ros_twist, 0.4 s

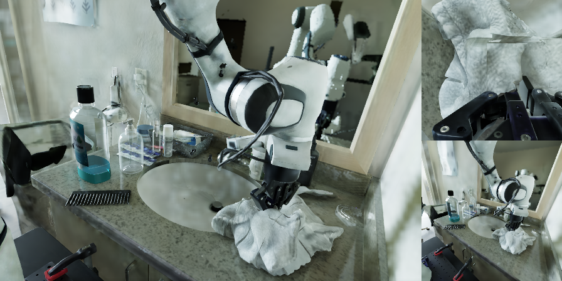R 435 -270 60, 0 1 -100, 90 -44 0, 13. Camera -37 -360 427, 80 45 -39, 52 -85 10

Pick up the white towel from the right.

twist: {linear: {x: -0.085, y: 0.114, z: 0.004}, angular: {x: 0.00, y: 0.01, z: 0.21}}
gripper: {position: 0.000}
